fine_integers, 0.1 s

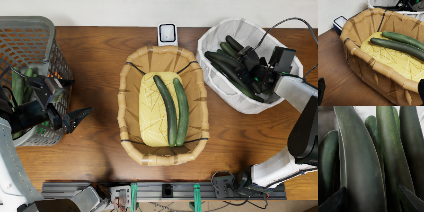R 453 -333 95, 68 17 -71, 50 -82 28, 47. L 280 247 306, 49 -77 -41, -84 -54 0, 96. Camera 67 56 789, 33 -4 -94, -9 -100 2
45285,-33329,9517,26955,9204,11677,4715,28023,24668,30614,19965,-10889,12837,9635

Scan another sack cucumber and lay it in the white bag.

45243,-33344,10165,26941,9183,11630,4693,28040,24695,30623,19976,-10878,12859,9632
